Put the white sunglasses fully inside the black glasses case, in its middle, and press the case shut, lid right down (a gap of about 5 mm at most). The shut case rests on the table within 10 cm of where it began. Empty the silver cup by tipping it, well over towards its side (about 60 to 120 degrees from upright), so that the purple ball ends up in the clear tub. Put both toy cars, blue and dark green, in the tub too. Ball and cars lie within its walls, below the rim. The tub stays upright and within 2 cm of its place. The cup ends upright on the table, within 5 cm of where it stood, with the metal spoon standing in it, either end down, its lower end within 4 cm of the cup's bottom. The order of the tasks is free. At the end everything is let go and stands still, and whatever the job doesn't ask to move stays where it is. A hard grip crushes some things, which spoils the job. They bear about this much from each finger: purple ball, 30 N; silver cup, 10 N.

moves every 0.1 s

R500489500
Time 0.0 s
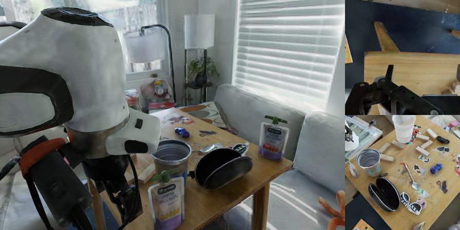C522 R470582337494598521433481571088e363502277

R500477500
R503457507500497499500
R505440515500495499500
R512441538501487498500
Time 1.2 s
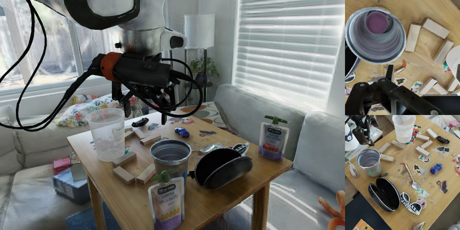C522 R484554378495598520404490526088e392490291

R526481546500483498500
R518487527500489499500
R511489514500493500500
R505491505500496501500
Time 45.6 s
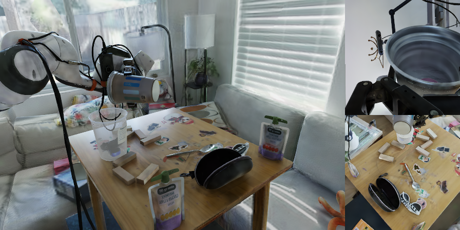C522 R469542403510500400503600500083e405528380

R491497498492501482500
R492498498492501483500
R493498498492501483500
R493499498493500484500
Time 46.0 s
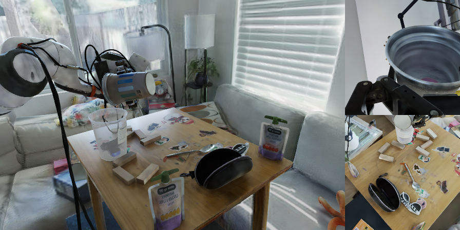C522 R466541404509491401522597493083e403531382

R493499498493500485500
R495500497495500490500
R498500496496501495500
R500500495
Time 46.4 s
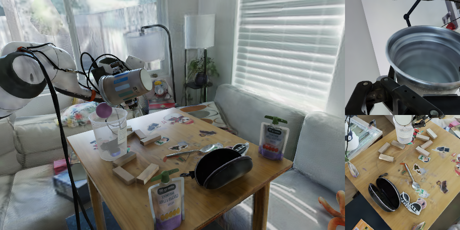C522 R464541404508486401533594490083e401533383

R502500495
R502500495
R502500495
R502500496
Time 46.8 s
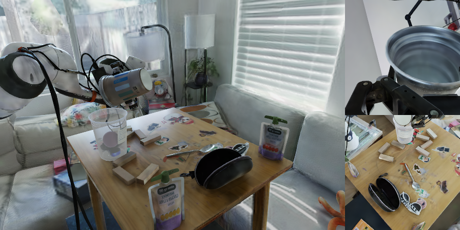C522 R465541404507485401534593488083e401533383

R501500496
R501500497
R501499498
R501498499
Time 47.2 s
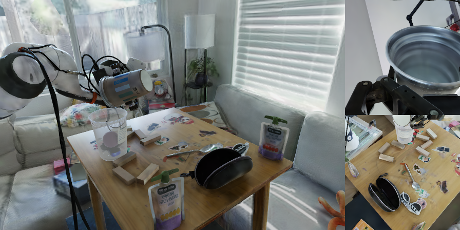C522 R465541403506484401533593487083e401533383

R501498499
hold
hold
hold
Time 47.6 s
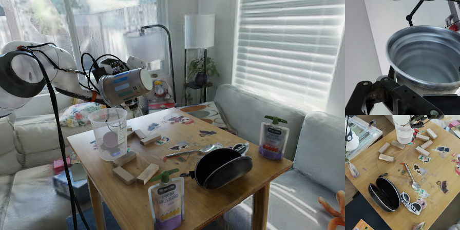C522 R465540403506485401533594488083e401532382

R501502501
R501502501
R501502501
R502502501
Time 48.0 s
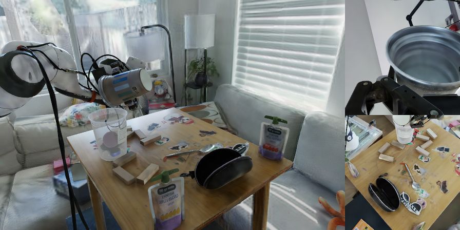C522 R464540403506485401532594487083e401532382

R502501501
hold
hold
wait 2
R504501499503500508500
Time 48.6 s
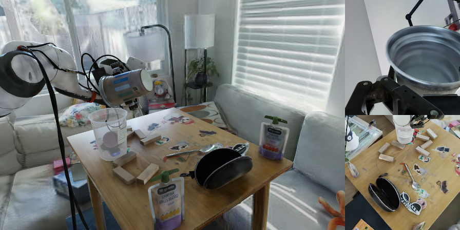C522 R465541403507485401532594488083e401531382

R508502497506500515500
R513504495509500524500
R516506493512501530500
R518510491514501534500
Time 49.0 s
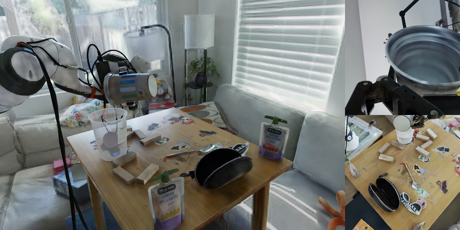C522 R469541402510493401511599494083e403529381

R519513491515501535500
R519516492515501536500
R519519493515502536500
R520522494514502536500
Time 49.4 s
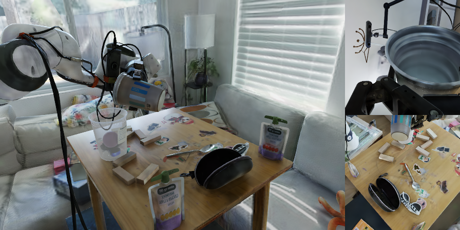C522 R475545399509509401475597507083e408524377

R521524495514502536500
R522526495514501535500
R522526495514501535500
R521526490514501535500
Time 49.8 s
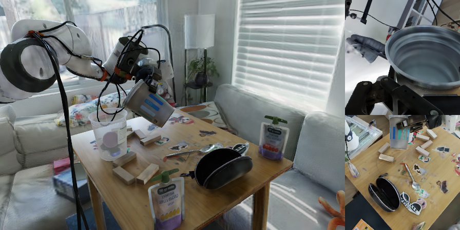C522 R482552396503523403444581517083e415523375

R520526486514502536500
R518527472514502536500
R516528461515502536500
R513528449514501535500
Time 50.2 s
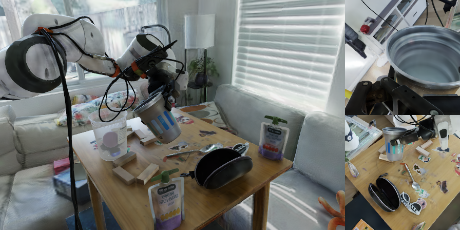C522 R489559389492534406420553527083e422520370

R509528442514501536500
R506528438514501536500
R504529437514501536500
R502534446512501530500
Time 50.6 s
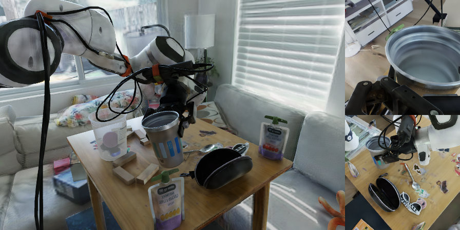C522 R493566371478540411407519532083e426512360

R500538456510501525500
R496541474507501516500
R494541487504501509500
R494536496502501504500
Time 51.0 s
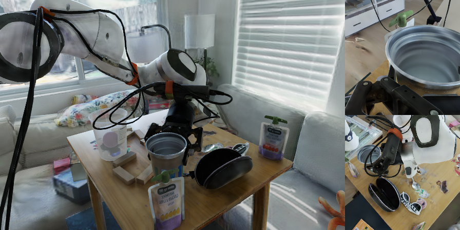C522 R494577363472541413405502532083e429509356

R495530500502502502500
R497520500501503501500
R498514500501503500500
R499510500501504499500
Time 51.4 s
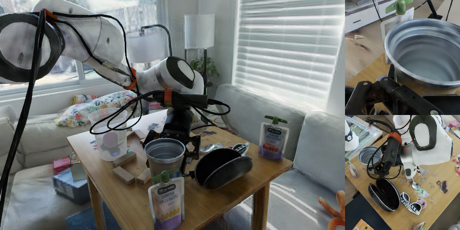C522 R493581363472541413405500530083e428510356

R500508500501504499500
R500507500501504499505
R500507500500504499505
R500506500500504499500
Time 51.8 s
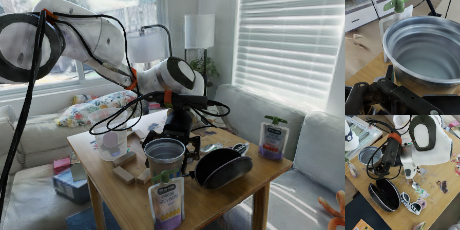C522 R492582363471542414405500532088e429510356

R501505500
R502503500
R502501501
R502499502
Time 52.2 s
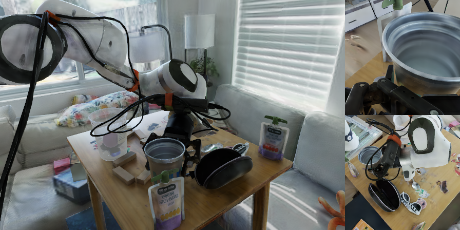C522 R492584362469542415406500534088e429510356

R501498502
R501498502
R501498502
hold
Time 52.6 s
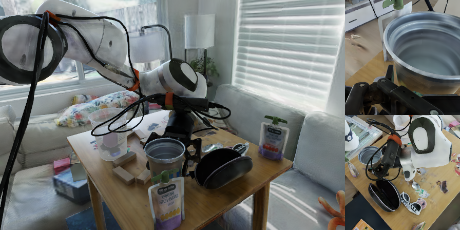C522 R493584363470543415406501534088e430510356

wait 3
R498499499
R498498499
R498498499
R498498499
R498499499
R499499499
hold
R503494509
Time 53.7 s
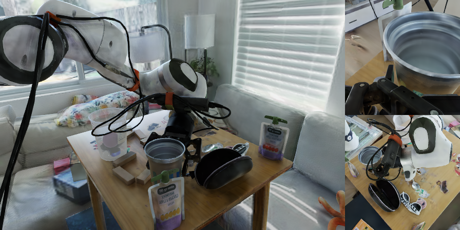C522 R493583363469542415406501534088e430511357

R506490518
R512484532
R516481543
R517483544503505498494
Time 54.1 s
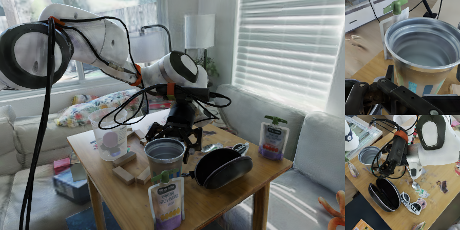C522 R494578370469543415406501534087e431515360

R517487542505510495494
R515495530509519491485
R515500520511526487490
R518503519513530485481
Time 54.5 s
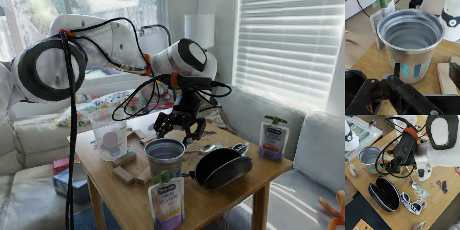C522 R496576379459552425414504550071e437522363

R521502522513532484490
R525502531513532483481
R528503539512532483490
R530505544512531483481
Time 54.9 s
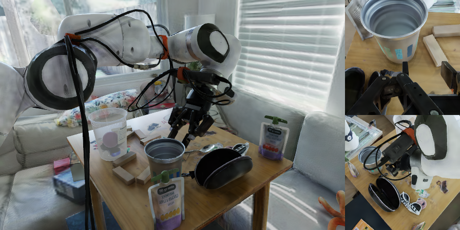C522 R501576388448569450435506576051e445525359

R532506546511531483489
R534507546512531483474
R536508547512532482483
R533507540511529484484
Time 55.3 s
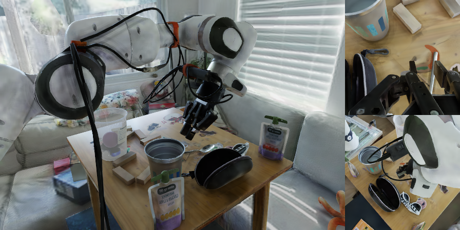C522 R509578402449582475462504592028e450528356

R527504533509525486493
R517501520506517491500
R508499510504511495500
R503499504503507498500
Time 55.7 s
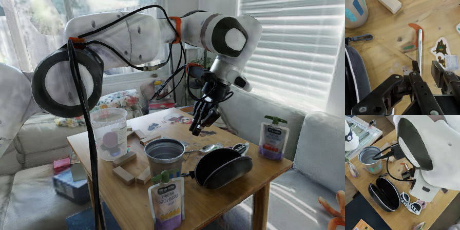C522 R515579408454588487475501597025e450526355

R501500501502505499500
R501500501501505499500
R501500500501504499500
R500500500501503500500
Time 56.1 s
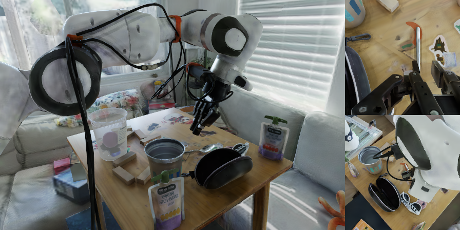C522 R515578409454588489478501598025e449525354

hold
R499501499
R499502500
R499502501
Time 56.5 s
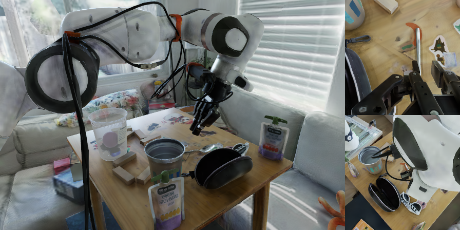C522 R515578408454588490479500598025e449524354

hold
hold
hold
hold
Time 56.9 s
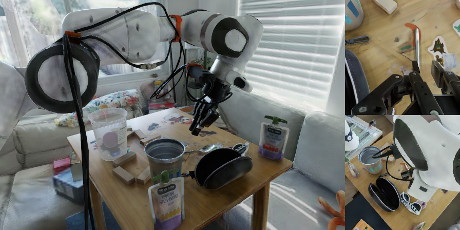C522 R514579409453588490479500598025e448524354

R502499499
R502509500
R502519501
R502528501
R500532500
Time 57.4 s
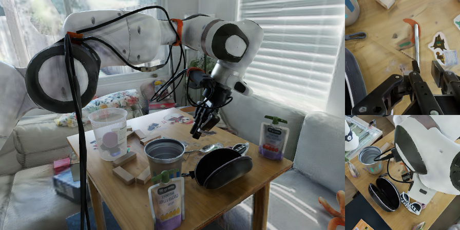C522 R515583410454588491480500598025e448524354

R500530499
R499525498
R500520497
R500516496
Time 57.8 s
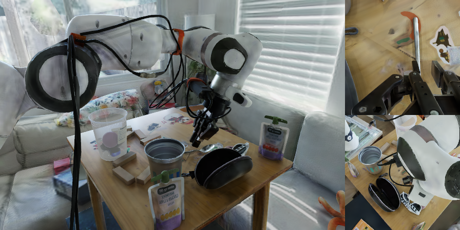C522 R515590410453588491482500598025e447524355

R501512496
R501511496
R501510496
R501511496
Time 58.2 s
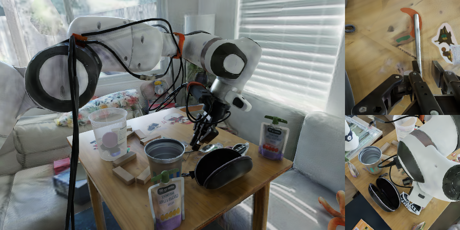C522 R515593410453588491482500598025e447524355

R501511496
R501509496
R501506496500497499500
R501504496500497499500
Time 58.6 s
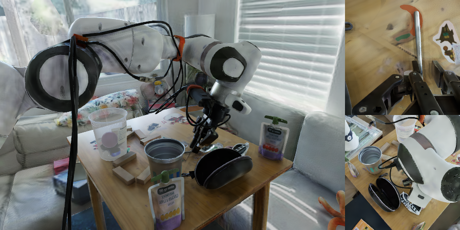C522 R515595411453588492482500598025e447524356

R501502496500497499500
R501501495500497499500
R501501495500497499500
R500500495
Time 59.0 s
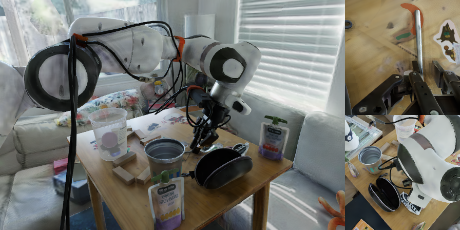C522 R515596410453588492481499598025e447523356

R500500496499498499475
R500500497499499499475
R501500498499500500478
R501500499499500500487
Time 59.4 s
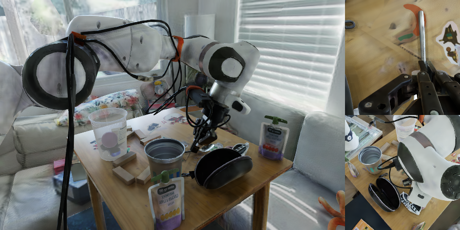C522 R515596410454588490479500598007e446523356

R501501499500500500493
R501501499500500500493
R501501500500500500493
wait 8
R500488501
R500476501
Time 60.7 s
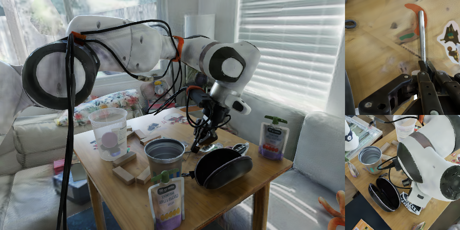C522 R515595409454588490479500598007e446522355

R499461498500501499493
R497448495499502497493
R492437483498506489493
R491448482498506490493
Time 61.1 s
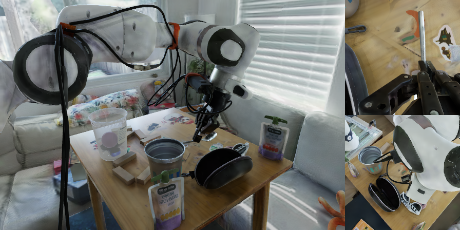C522 R517583408460591491480501598007e443518353

R483444474498509483493
R478441466499512477493
R472435457499514472493
R463434451501515469493
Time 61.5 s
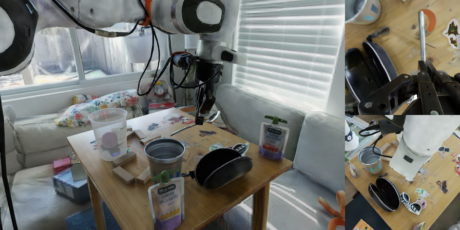C522 R517564399485598488492511599007e427501342

R458437448503515468493
R457451447504515467493
R457463448504514466493
R459475450504514465493
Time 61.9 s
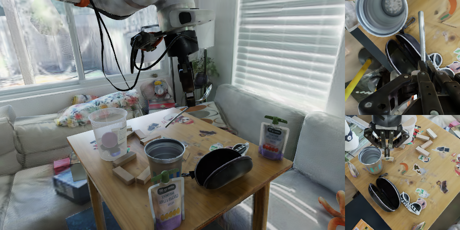C522 R510547383519597486511512599007e409489313

R462481451504514464493
R466490451504514463493
R470496449503514463493
R478520461503510472493
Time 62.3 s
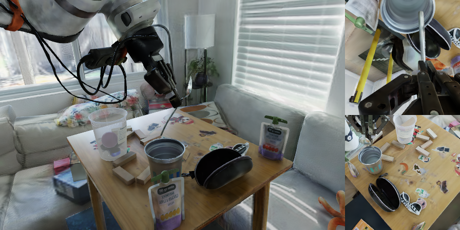C522 R502543370550585481527506596007e395490289

R485541474503506482493
R493556485503504491493
R499562491502503495493
R502552494501503497493
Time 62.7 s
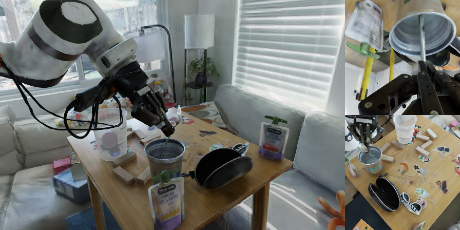C522 R498560366557580481529502596007e389492283

R504542496501503497493
R505531497501503497493
R507525498502502497493
R507514498502502498493
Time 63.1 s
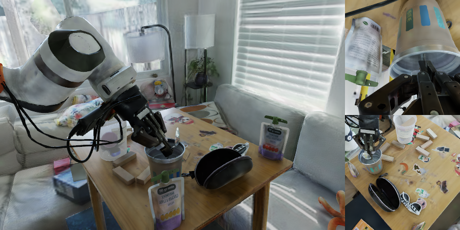C522 R497571366557580481529502596007e389491284

R508505497501503498493
R508498497501503498493
R509495498501503498493
R509495498501503498525
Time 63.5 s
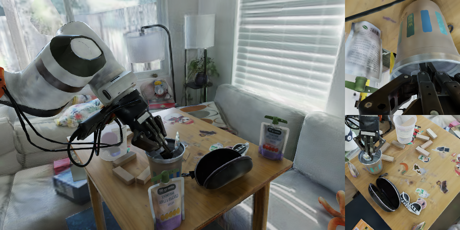C522 R497573366557580481529502596007e389491285

R509495498501503498525
R508495499501502498524
R506496500500501498516
R504497502500501499507
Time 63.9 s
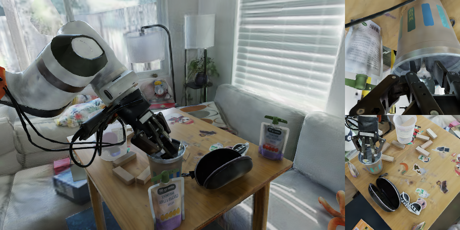C522 R499572365558579481531500595032e389491285

R502498502
R500499502
hold
hold
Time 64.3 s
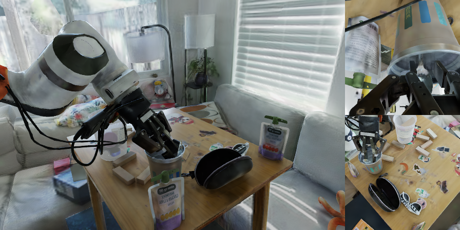C522 R499572365559579481531500595032e389491286

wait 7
R492491501
R486482503
R476468506
R468457508
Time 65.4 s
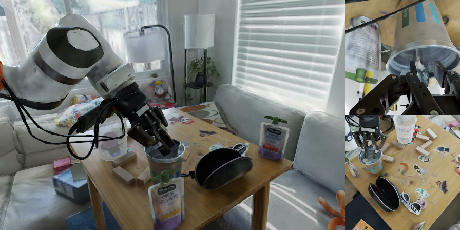C522 R496567367559579481532499595032e388491285

R486452516499493505500
R506450522498486509500
R535462527497480515500
R555474532496477518500
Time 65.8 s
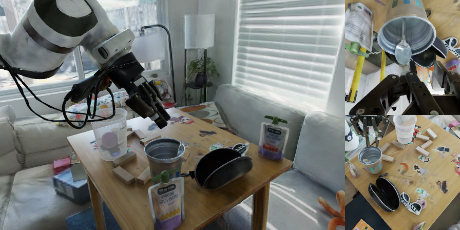C522 R497553373555583489519501598032e390492285

R568499538496475519500
R574517545496474519500
R576532548495473518500
R576536548495473517500
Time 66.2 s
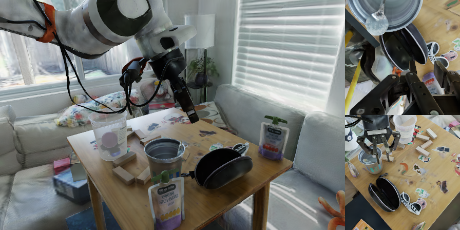C522 R515557382537593500493503600032e403489300

R577536548495473515500
R578534548495473514500
R576532546495474512500
R573531542495475512500
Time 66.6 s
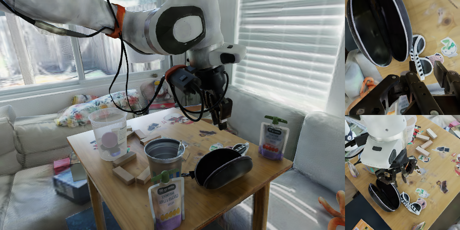C522 R534568394520598508468499595032e418492326

R560525534494480510500
R549519527495483508500
R532509518496489504500
R518500512497493502500
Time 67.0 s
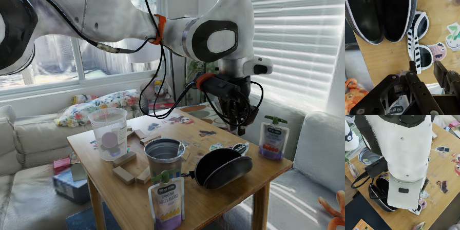C522 R547576401512599506455500589032e431503344

R508494507498496501500
R502491504499497501500
R500491502
R500494500
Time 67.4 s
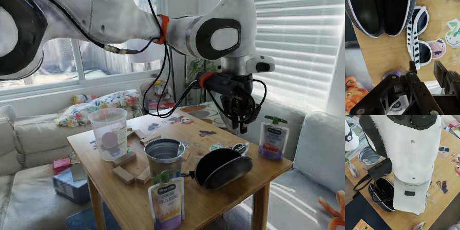C522 R548575402511599506453500588032e433505346

R500496500
hold
hold
hold
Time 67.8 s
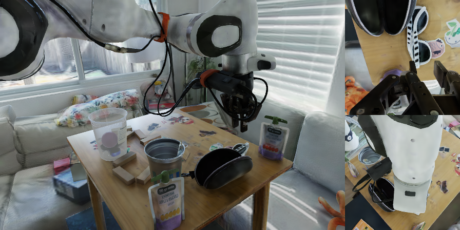C522 R548574402510599506452500588032e433505346

hold
hold
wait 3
R499509499
R499519498
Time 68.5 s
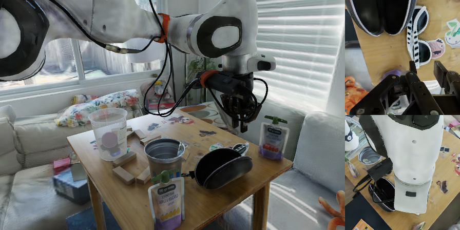C522 R548575402510599505452500588032e433506346

R499529498
R499533498
R500530500
R500526500
